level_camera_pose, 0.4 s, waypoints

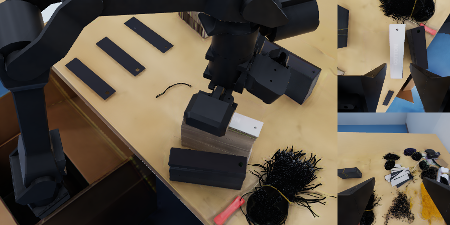R 328 427 220, 58 62 53, 69 -2 -73, 86. L 85 578 388, 0 100 1, -41 1 -91, 43. Camera 725, 0 84 54, 100 0 0
R582607305558562553569498427086 L521644347500600501459501409043

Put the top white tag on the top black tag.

L524648345501600501460501408044
